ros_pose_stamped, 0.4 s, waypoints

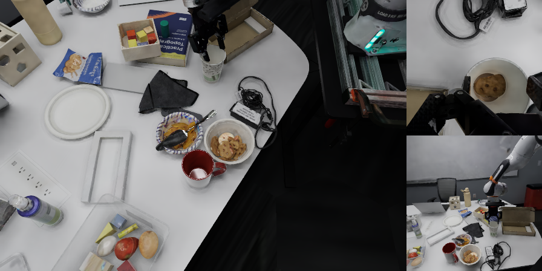R 493 113 128, -33 26 -91, 63 78 0, 70. Camera 479 749 785, 3 -45 -89, -100 -9 1
pose: {position: {x: 0.4932, y: 0.1128, z: 0.1278}, orientation: {x: -0.326, y: -0.921, z: -0.070, w: 0.203}}
gripper: {position: 0.0699}

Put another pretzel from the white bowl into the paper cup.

pose: {position: {x: 0.4900, y: 0.1184, z: 0.1528}, orientation: {x: -0.313, y: -0.926, z: -0.070, w: 0.198}}
gripper: {position: 0.0561}
